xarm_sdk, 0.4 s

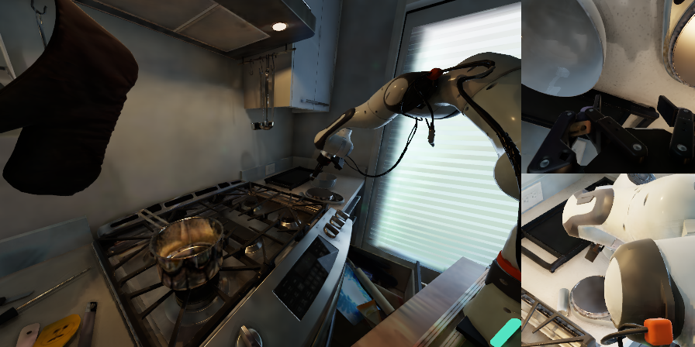R 803 -197 93, 44 13 -89, -60 78 -18, 77. Camera -5 549 426, 87 -41 -29, -43 -90 0
arm.set_servo_cartesian([802.6, -196.7, 93.2, -168.4, 24.8, -137.6])
arm.set_gripper_position(739)

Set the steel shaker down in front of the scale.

arm.set_servo_cartesian([718.2, -92.9, 80.8, -166.5, 18.9, -106.9])
arm.set_gripper_position(850)
